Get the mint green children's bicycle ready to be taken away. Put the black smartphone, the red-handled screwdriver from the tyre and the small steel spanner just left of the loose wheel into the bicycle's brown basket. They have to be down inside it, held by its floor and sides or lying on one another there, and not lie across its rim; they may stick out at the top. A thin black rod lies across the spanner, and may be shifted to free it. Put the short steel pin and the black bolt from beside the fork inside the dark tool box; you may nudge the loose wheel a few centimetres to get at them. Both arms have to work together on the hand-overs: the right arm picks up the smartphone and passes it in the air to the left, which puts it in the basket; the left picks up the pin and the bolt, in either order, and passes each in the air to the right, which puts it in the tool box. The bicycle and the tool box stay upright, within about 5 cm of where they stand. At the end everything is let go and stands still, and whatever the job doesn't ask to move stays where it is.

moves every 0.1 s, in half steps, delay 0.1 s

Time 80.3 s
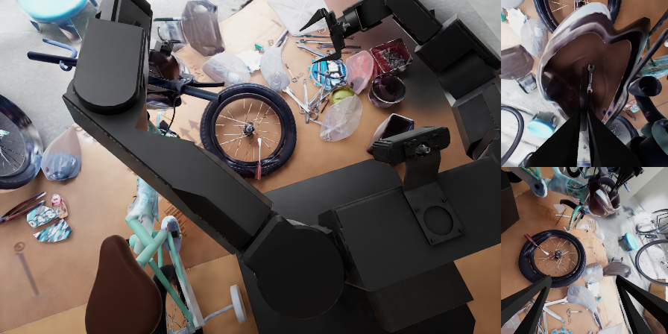C572 R538651394417555488455448572095e639624361 L421646374493599511481509402010e446576303

R505506494
R505506494
R505504494
R505504498
R506504501
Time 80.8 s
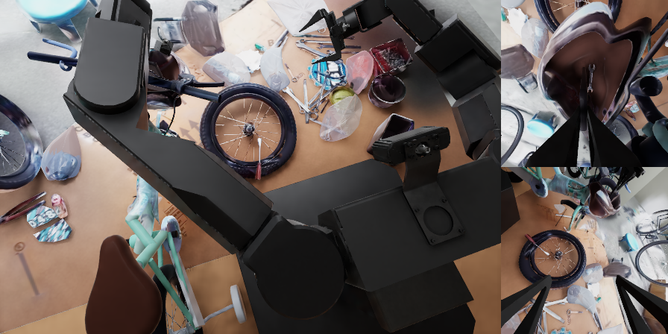C572 R538650393417555488454447572095e639624361 L422646375493599511481509402010e447576304

R504504500
R503504499
R501504498
hold
hold
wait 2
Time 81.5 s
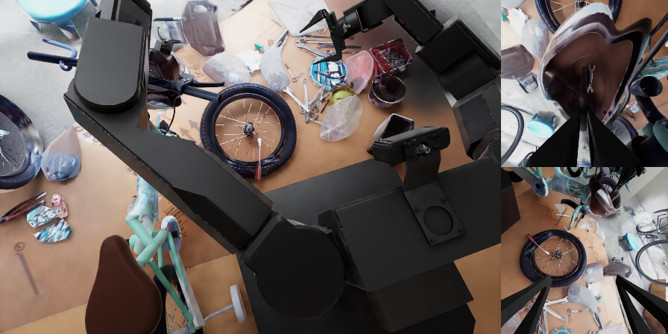C572 R538651393418555488454448572095e640624361 L422646375493599511481509402010e447576304

hold
hold
L500500500499500502529
L500500500499500502529
L502500501500500500523
L499500497500500500505
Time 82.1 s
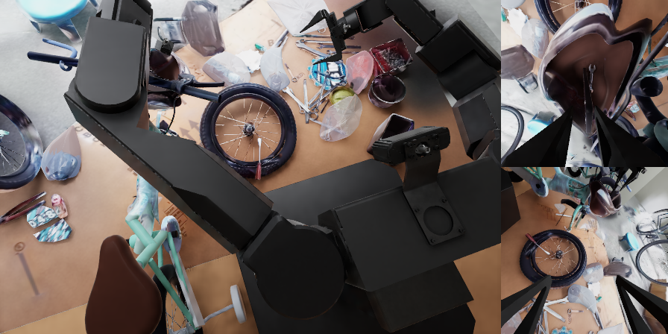C572 R538651393418555488454448572095e640624361 L422646375493599511481509402037e447576304

hold
hold
hold
L503486499
L503472499
